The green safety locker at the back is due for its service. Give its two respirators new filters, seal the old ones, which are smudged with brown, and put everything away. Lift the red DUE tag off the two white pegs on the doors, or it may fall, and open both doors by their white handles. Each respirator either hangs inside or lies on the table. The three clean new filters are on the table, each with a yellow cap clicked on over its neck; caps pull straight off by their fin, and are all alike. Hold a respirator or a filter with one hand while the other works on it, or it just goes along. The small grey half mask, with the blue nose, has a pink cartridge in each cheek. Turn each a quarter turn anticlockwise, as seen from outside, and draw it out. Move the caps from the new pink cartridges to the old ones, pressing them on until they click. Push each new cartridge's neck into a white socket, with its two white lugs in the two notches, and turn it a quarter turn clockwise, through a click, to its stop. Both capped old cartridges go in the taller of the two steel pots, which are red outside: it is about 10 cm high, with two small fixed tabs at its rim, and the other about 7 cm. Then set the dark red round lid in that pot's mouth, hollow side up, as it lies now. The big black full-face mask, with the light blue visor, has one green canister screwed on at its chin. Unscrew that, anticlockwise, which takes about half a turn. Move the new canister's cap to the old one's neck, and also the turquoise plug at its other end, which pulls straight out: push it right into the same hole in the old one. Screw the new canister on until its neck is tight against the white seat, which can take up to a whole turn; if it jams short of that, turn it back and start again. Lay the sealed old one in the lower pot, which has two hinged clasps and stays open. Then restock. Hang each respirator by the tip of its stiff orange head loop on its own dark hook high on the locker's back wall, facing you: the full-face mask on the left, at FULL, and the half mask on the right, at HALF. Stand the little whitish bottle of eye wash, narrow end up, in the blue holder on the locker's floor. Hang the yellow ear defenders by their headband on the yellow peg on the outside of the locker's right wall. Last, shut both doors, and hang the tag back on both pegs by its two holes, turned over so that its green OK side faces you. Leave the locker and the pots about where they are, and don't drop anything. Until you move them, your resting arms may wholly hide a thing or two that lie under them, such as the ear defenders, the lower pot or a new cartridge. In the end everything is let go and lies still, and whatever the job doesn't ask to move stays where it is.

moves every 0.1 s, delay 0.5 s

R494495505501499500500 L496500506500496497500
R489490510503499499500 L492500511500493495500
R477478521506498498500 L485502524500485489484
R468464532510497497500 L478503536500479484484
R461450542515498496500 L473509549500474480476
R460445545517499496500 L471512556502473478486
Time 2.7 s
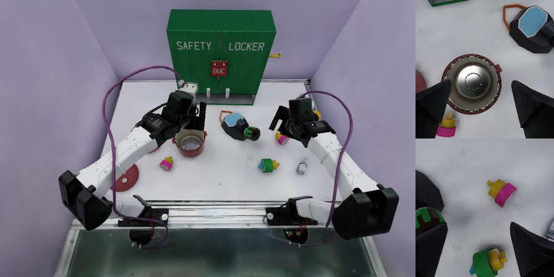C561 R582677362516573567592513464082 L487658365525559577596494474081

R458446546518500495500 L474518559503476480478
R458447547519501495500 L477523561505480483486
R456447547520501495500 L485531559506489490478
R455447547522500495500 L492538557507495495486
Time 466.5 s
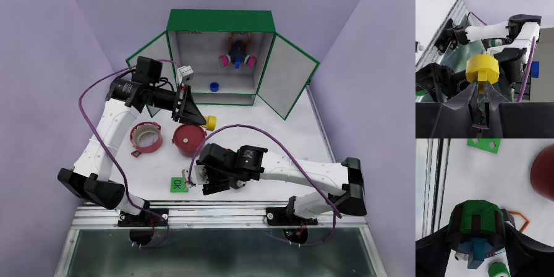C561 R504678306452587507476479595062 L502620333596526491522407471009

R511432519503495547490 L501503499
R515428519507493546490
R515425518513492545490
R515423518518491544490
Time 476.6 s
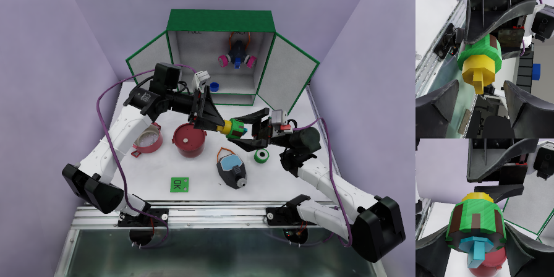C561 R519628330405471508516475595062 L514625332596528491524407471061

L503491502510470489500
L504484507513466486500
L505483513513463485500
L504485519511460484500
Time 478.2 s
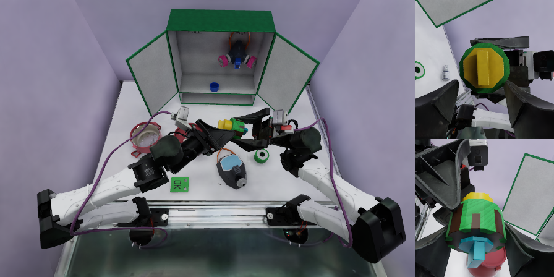C561 R519627330405470509517475595062 L519628329570496571527409468061

R498502494501497498490 L471490508502479487500
R498502495501497498490 L472490506501486489500
R499501496 L474490505499490491500
R499501497 L476491505499492491500
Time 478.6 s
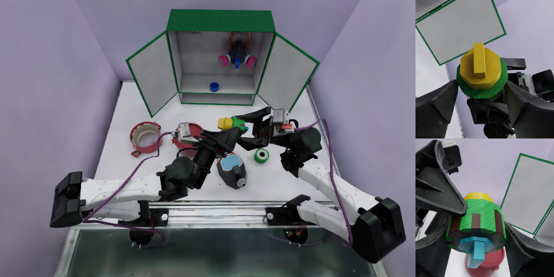C561 R519626331406469512520476595062 L520627332544481588529410467062

R499502498 L478493505498493491500
R499501499 L480493505498494491500
L484495503499496492500
R500499503 L491496500500499495500
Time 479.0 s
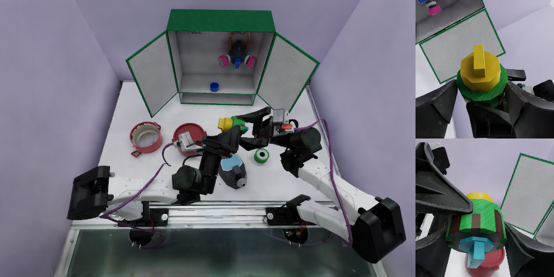C561 R519626331406469511519475595062 L519626333525473593530411467063

R501497504 L498501499
R501495504501503502490 L505505499500502503500
R501495503501503502490 L507506499500502504500
R501495503501503502490 L506505499500502504500
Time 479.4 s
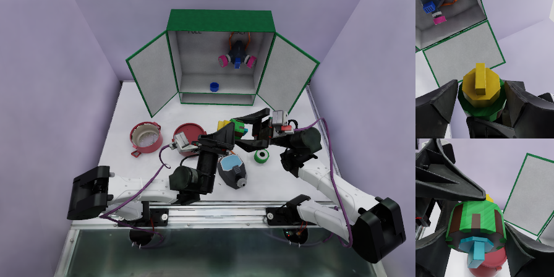C561 R519627329404471507515475596062 L514624335517474595526408470063

R501495503501502502490 L506505499500502504500
R501495503 L506504499501502503500
R501496502 L505502499
R501497501 L504500499
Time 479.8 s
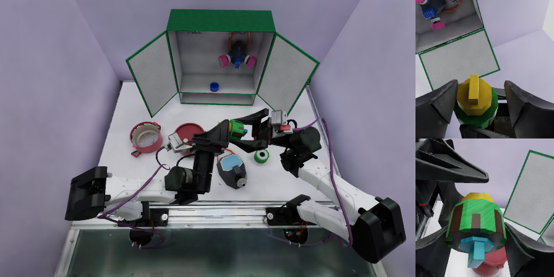C561 R518628329404472507514475596062 L511622335514473595522407470062

R501497501 L503500499
R501497500 L502500499
hold
hold
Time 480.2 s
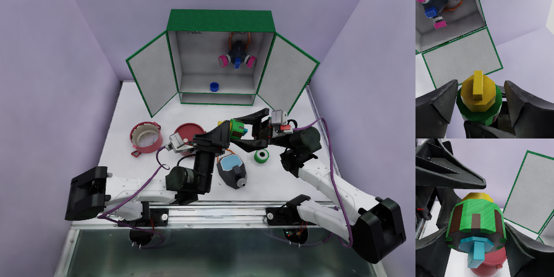C561 R519628330404472508516475596062 L512624335515474595524407471062

hold
hold
hold
hold
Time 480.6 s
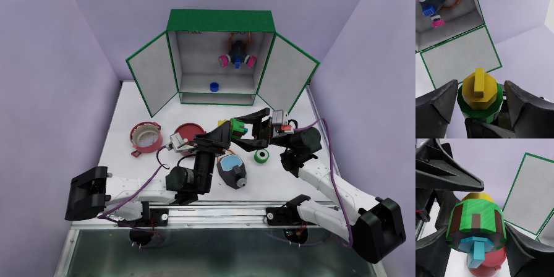C561 R519627330405471509516474595062 L512623334516473595524408469062

hold
L499501498499500501500
L497501496
L496501496499500502500
L495500497
L495497498
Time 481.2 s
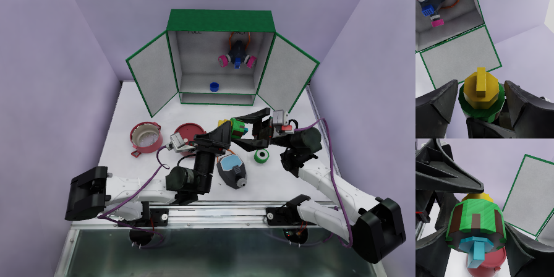C561 R519627330405470508516474595062 L513623334516473595524408469062

L495497498
L496497498
L496498498
L497498498
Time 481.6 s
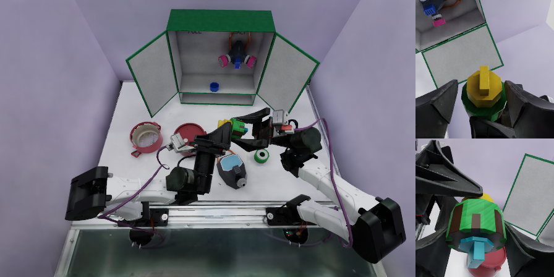C561 R519627330405470508516474595062 L513625334517473595525408470062

L498499499
hold
L499502501
hold
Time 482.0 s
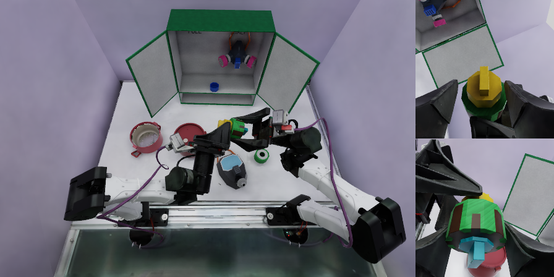C561 R519627330405470508516474595062 L512624334517473595525408469062

hold
L500500500500500499460
L500499500500500499460
L500499500500500499460
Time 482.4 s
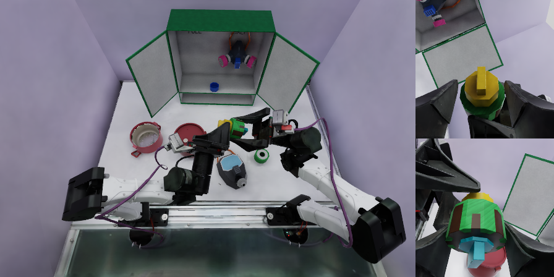C561 R519627330405470508516474595062 L512624334517473595526408470062

L500500500500500500460
L500500500500500500460
L500500500500500500460
hold
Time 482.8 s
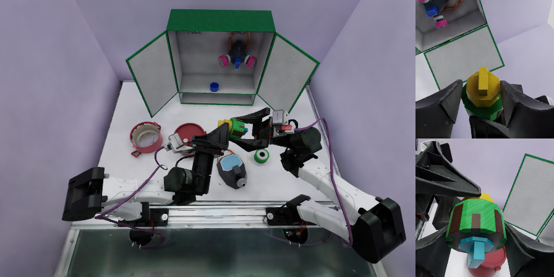C561 R519627330405470508516474595062 L511624334516474595526408470051

hold
hold
hold
R500500500500500500521
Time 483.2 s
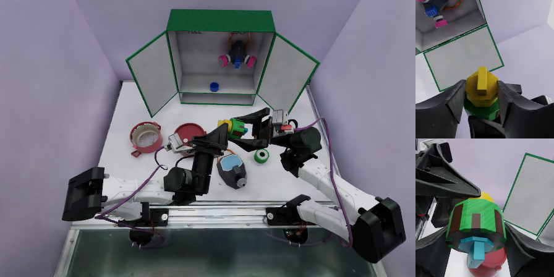C561 R519627330405471508516475595062 L511624334516474595526408470041

R500500500500500500521
R500500500500500500520
hold
R500503500 L500498499
R500503500 L500498499
R499503500 L500498499
R503504501 L500498499
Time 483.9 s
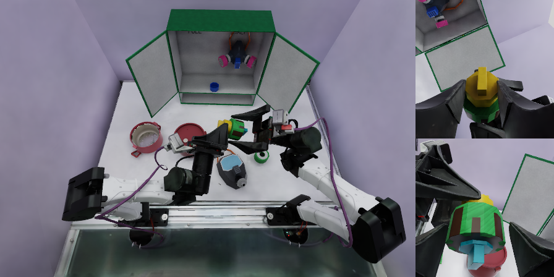C561 R519626330405470508516474595080 L511624334516474595527408471041

R508506501 L500498499
R515508500 L500498500
R521512498 L500498500
R526517495497500498500 L497499501
R528520493496500498500 L494500503499500499490
R531524493490503496500 L483506509494499501490
R532527495486506495500 L472511513489499502490
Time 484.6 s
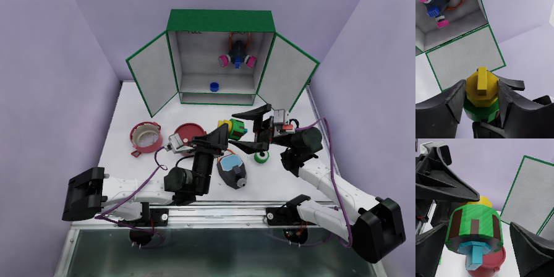C561 R520626330405470509517474595081 L511624334516475595527408471041

R534533497477511493500 L455521520481498505490
R534540499469514491500 L447533526475497508490
R535550504461517490494 L446548528470498512490
R536559509456519489494 L447558529466499516490
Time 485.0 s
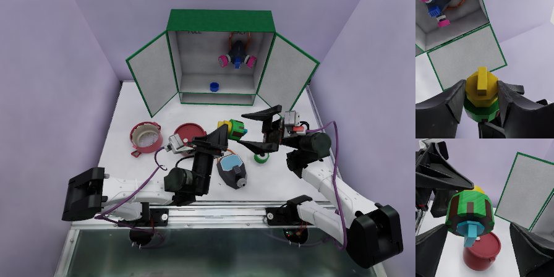C561 R528628330405470512520474594081 L511625334517475595528408471041

R537563512454520490493 L441562530462500516490
R538560510454520490500 L433561528460499515490
R539557503457520490500 L431560523459499512490
R538555498458519491500 L439557516460501511490
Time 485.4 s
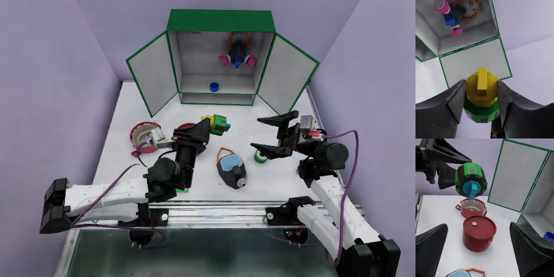C561 R538629329407474525530479593081 L498625338513484598526405481041

R538555496459519491500 L448553513462504509490
R538556495459520491500 L451546514465504508490
R538555493460520491500 L451538516468504507490
R539551491462521490500 L450534517470504508490
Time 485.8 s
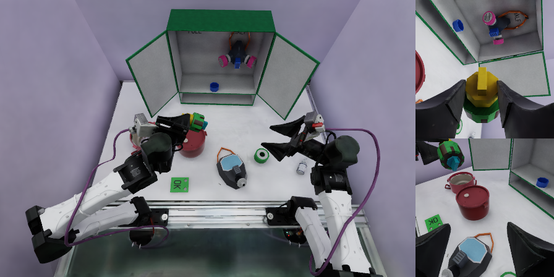C561 R552640333416497554554509584074 L477639351506516599541410512041

R539547490464521490500 L449528518472504508490
R540544491465521490500 L446527520472504509490
R541542492465521490500 L444527520473503510490
R542540492466522489500 L442528519473502510490
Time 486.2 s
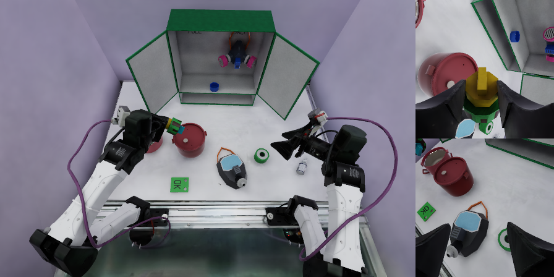C561 R564651335431526568573530562074 L455657358498553585547425548041

R543538493466522489500 L449528514476502510490
R543536492466523489500 L455526511479501509490
R544534492467524489500 L469520504486501507490
R544534492467525490500 L479513501492501506490
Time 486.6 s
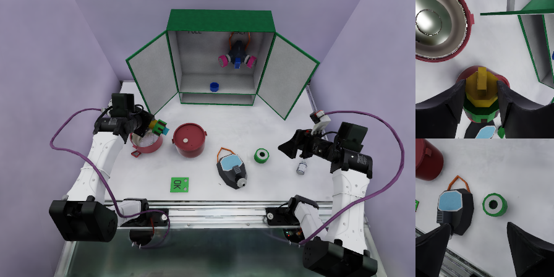C561 R576664335451554568586539531074 L438669365492576564550447569041

R544533491467526490500 L486504498496500505490
R544530491467526489500 L488498498498499505490
R541530491469524489500 L488498499499498504490
R538531490469523490500 L489498499499498504490
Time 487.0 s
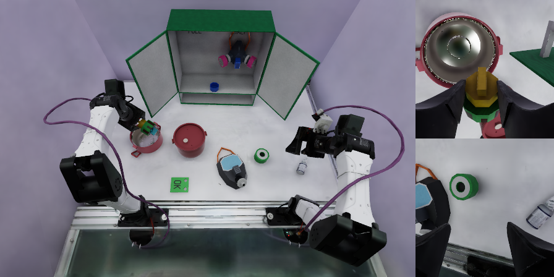C561 R588675336471579554594535501074 L424680371488589544553468578041

R529530488474519493500 L489498499499498504490
R522528488479515495500 L489498499499498504490
R512522488485510497500 L489498499499498504490
R506517490490506499500 L492498499499498503490
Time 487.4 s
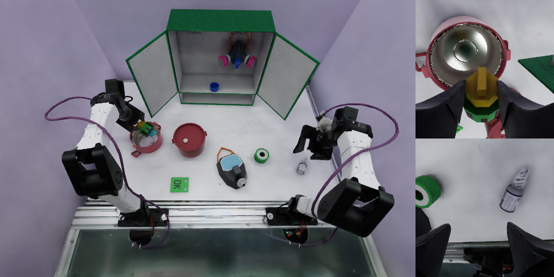C561 R601685336489595530593520470074 L422682372488590541556472578041

R502511492494504500500 L495498500
R500507493496502500500 L498498500
R499505492496502501500
R498505491496502501500
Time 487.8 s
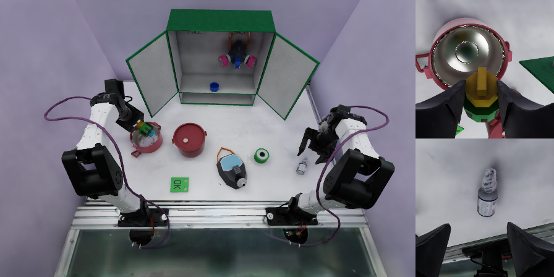C561 R610695335499600507588505452074 L421682371486590541556473579041

R498505490496502501500
R498505490496501501500
R497505490496501502500
R497505491496501502500
